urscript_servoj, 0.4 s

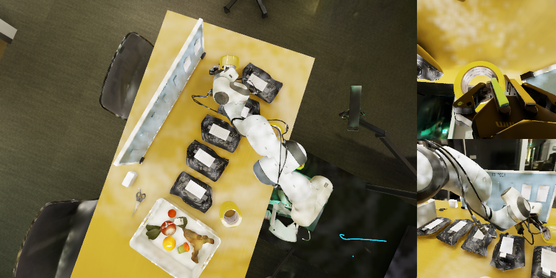R joints -6 42 -30 -92 -35 162 74, 694 -445 51, 29 -64 -71, 91 41 0, 23. Camera 529 31 1432, 3 -6 -100, -89 -46 0
servoj([-0.1103, 0.7279, -0.5161, -1.6036, -0.6108, 2.8352, 1.2879])
rq_move(188)

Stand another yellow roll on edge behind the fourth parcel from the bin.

servoj([-0.1113, 0.7278, -0.5142, -1.6046, -0.6101, 2.8281, 1.2820])
rq_move(121)
